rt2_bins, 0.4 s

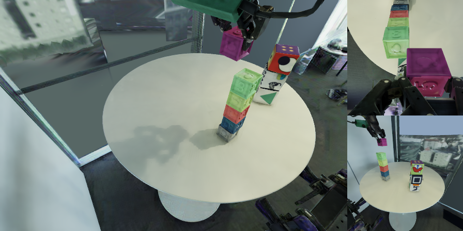R 559 91 349, 7 -42 -90, 99 12 2, 50. Camera 294 433 518, 59 -35 -72, -53 -85 -2

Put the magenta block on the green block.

0 121 121 112 129 128 129 224
